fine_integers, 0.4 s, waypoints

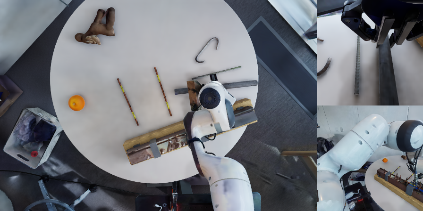R 705 -24 22, 6 -29 -96, -99 -17 -1, 28. Camera 757 231 1100, -13 1 -99, 1 -100 -1
70527,-2365,2243,22447,-18959,3436,2754

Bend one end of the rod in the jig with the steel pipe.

70346,-2263,2133,22162,-19107,3361,37
